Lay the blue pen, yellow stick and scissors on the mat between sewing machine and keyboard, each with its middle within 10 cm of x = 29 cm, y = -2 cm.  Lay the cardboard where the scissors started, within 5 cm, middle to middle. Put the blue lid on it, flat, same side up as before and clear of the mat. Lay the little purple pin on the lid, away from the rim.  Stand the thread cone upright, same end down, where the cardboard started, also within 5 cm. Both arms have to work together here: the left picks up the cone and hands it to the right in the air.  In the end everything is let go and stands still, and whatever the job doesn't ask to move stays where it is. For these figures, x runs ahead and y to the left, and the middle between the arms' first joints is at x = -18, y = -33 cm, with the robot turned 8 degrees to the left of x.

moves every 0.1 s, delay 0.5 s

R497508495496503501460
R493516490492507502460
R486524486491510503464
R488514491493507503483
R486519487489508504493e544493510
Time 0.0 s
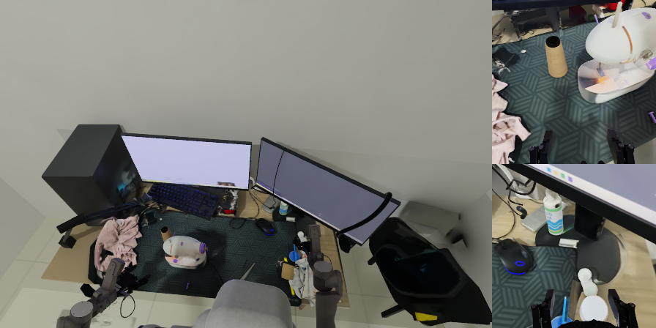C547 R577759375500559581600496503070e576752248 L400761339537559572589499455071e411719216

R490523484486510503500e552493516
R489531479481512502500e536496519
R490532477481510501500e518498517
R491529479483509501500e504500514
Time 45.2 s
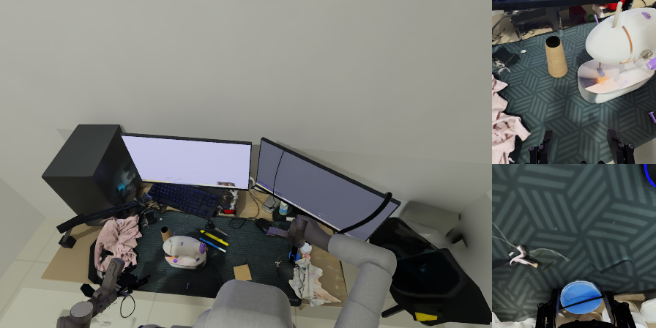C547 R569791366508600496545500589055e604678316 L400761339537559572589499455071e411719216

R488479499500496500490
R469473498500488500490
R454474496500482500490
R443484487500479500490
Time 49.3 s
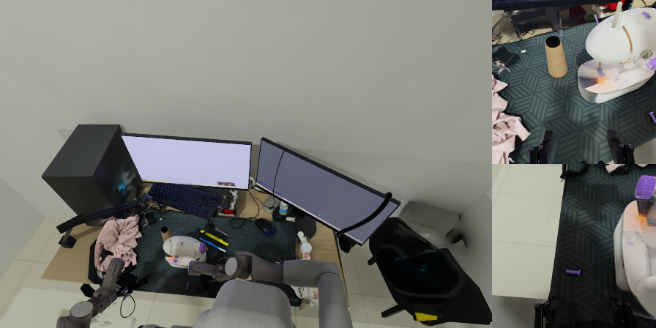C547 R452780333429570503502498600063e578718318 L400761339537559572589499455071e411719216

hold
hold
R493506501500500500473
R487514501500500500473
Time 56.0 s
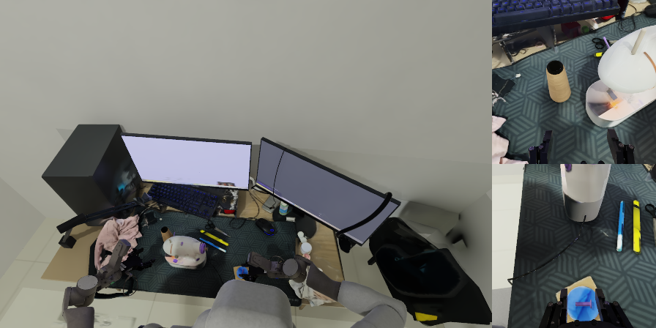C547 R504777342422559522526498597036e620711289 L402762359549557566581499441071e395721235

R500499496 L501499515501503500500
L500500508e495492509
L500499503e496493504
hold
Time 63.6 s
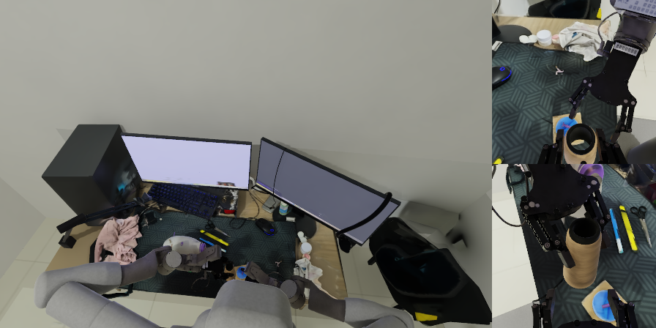C547 R499768334427558536544501590069e622714283 L494755338583555507509500400041e381674297

R497498503
R500499503
R500499503
R500499502
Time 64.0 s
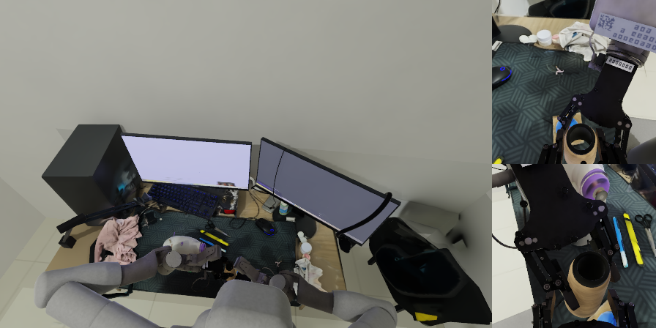C547 R490768337427559535544501590069e615719290 L494755338583555507509500400041e381674297

R500498502
hold
hold
hold
R500500500500500500467
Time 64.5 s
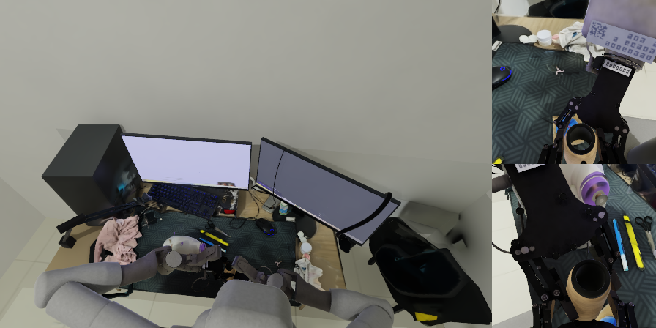C547 R489767338427559536544501590069e614719291 L494755338583555507509500400041e381674297

R500500500500500500467
R500500500500500500478
R500500500500500500487
R500500500500500500487
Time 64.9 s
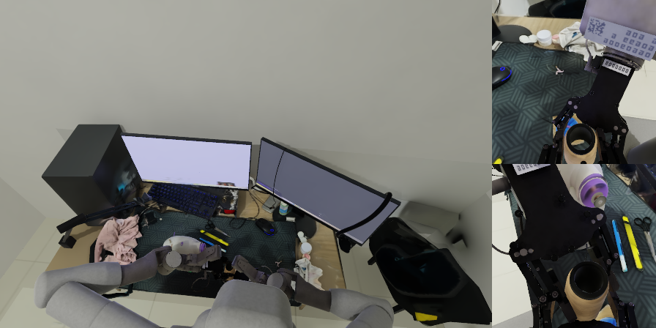C547 R489767338427559536544500590069e614719291 L494755338583555507509500400041e381674297

R500500500500500500487
hold
hold
hold
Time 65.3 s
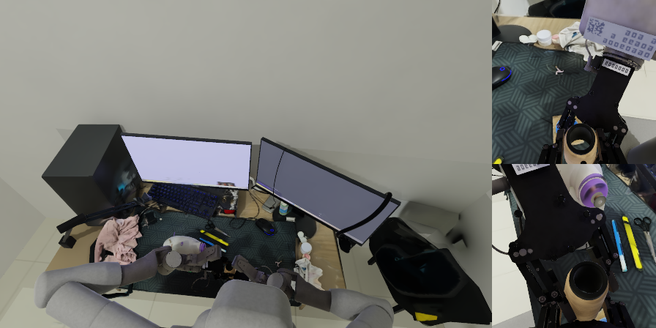C547 R489767338427559536544500590049e614719291 L494755338583555507509500400041e381674297

hold
L500500500500501500526
L500500500500501500526
L500500500500500500519
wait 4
L499500499
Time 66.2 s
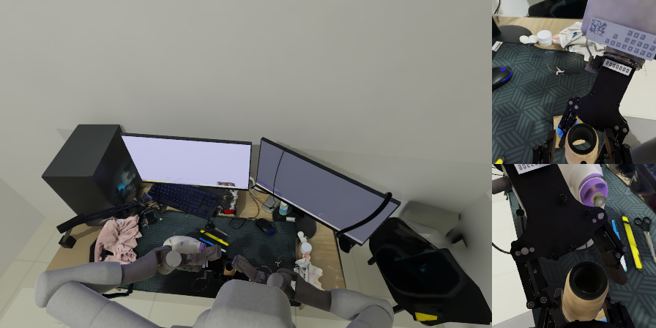C547 R489767338427559536544500590049e614719291 L494755339583555507508500400064e381673297

L498499499
R513500500 L489496497
R526500500 L480493495
R540502502 L474490496
R547502502 L472487496
R558506504500509499490 L478488498
R563507506500516500490 L485489500
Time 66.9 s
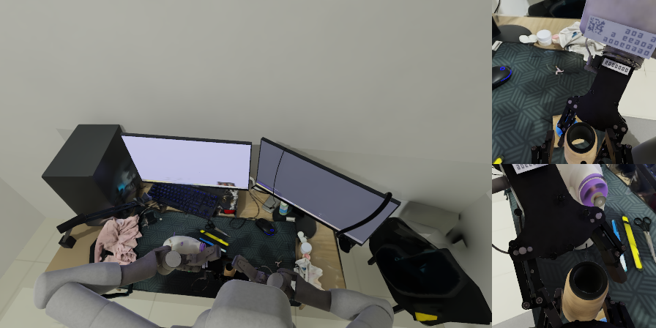C547 R490767338427559536544500590049e615718290 L493755338583555507508500400066e380675295

R565510504499517500490 L493493501
R566511505499517499490 L498496503
R561512505499517499490
R555512503499516499490
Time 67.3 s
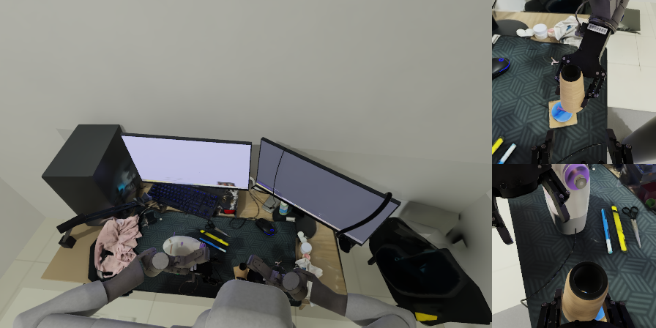C547 R506767340428558537546500589049e624710281 L483753334583556506507499400066e375683277

R544516501499510499490
R537519501499506499490
R527523500499503499490
R519526499
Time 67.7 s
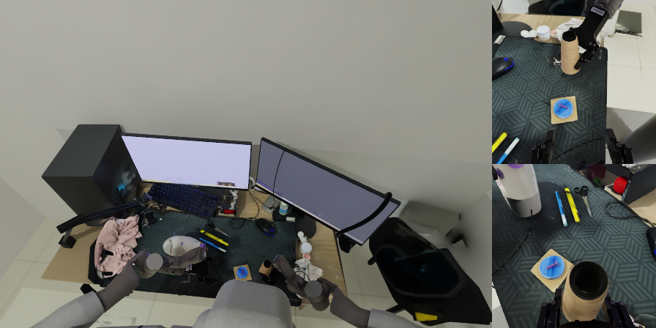C547 R532770344439558554566500575049e632699266 L480751334583555507509499400066e374690269

R510523498
R504519498
R500511498
R500505498e499505497
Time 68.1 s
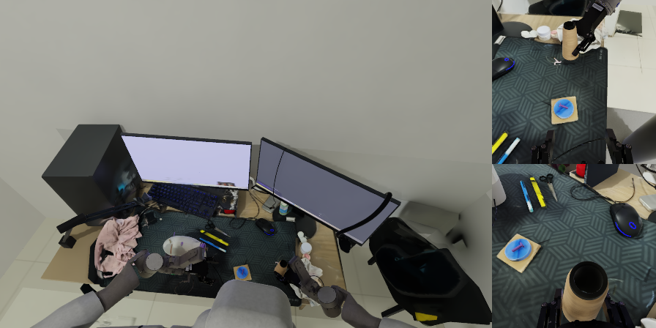C547 R548775346447558562575500566049e634693260 L480750334583555507508500400066e374690269

R500501498e499503496
R500502497
R500502497
hold
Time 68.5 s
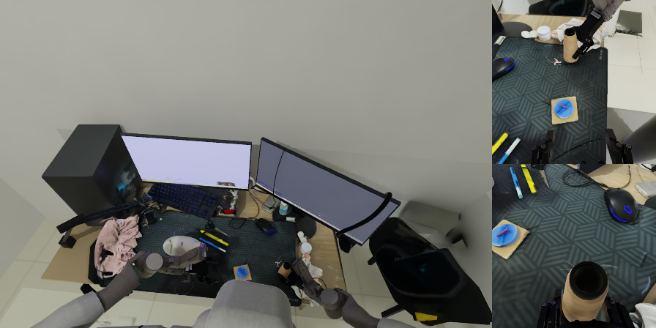C547 R552783346447558562576500565049e633695260 L480750334583555507508500400066e374690269

hold
hold
hold
hold
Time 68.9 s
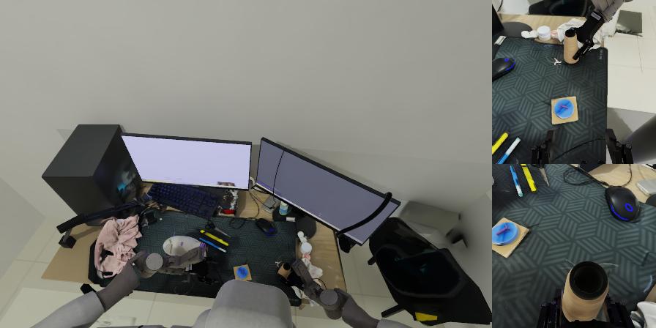C547 R552784346447559561576500565049e633696260 L480750334583555507508500400066e374690269

R500500500500500501518
R500500500500500501518
R501501500500500500514
hold
